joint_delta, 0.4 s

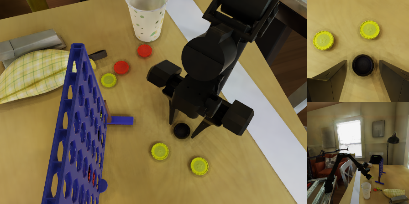R joints 13 119 67 -5 0 0, 463 104 23, 53 12 -84, 22 -97 0, 43. Camera 645 225 532, -30 -34 -89, -75 67 0

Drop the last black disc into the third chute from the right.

R500516503515500500499
